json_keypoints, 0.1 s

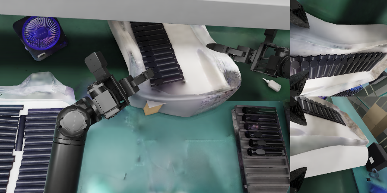R 622 -174 119, 57 64 -52, 25 -73 -63, 92. L 479 113 124, 61 -48 -63, 16 -70 69, 92. Camera 143 203 822, 35 -14 -93, -4 -99 13
{"right": {"points": [553.7, -251.1, 181.1, 607.3, -132.9, 154.3, 635.9, -215.4, 83.5]}, "left": {"points": [405.6, 170.7, 200.0, 487.4, 73.1, 163.4, 469.6, 152.1, 85.4]}}

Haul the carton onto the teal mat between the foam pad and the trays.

{"right": {"points": [556.2, -246.1, 182.1, 609.7, -128.2, 153.6, 637.1, -211.3, 83.0]}, "left": {"points": [409.4, 167.0, 200.4, 489.4, 68.5, 162.3, 470.2, 147.2, 84.4]}}
